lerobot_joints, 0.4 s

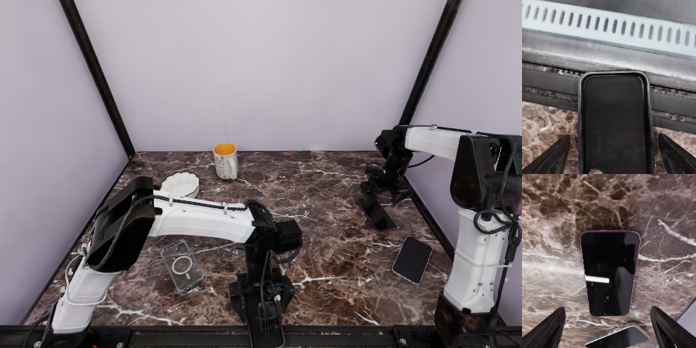R joints 6 116 93 -67 0 -7, 381 -383 62, -3 0 -100, 17 -99 -1, 94. L joints -70 128 96 -63 26 99, 67 -4 22, -46 -8 -89, -20 98 1, 94. Camera -175 -1 654, 76 0 -65, 0 -100 0
{"right_j1.pos": 5.9, "right_j2.pos": 116.2, "right_j3.pos": 92.5, "right_j4.pos": -67.3, "right_j5.pos": 0.4, "right_j6.pos": -7.1, "right_grip.pos": 100, "left_j1.pos": -70.1, "left_j2.pos": 127.9, "left_j3.pos": 96.5, "left_j4.pos": -63.4, "left_j5.pos": 26.5, "left_j6.pos": 99.3, "left_grip.pos": 100}

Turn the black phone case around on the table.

{"right_j1.pos": 5.7, "right_j2.pos": 116.3, "right_j3.pos": 92.4, "right_j4.pos": -66.7, "right_j5.pos": 0.5, "right_j6.pos": -7.1, "right_grip.pos": 100, "left_j1.pos": -70.2, "left_j2.pos": 128.1, "left_j3.pos": 95.7, "left_j4.pos": -62.6, "left_j5.pos": 26.8, "left_j6.pos": 99.3, "left_grip.pos": 100}
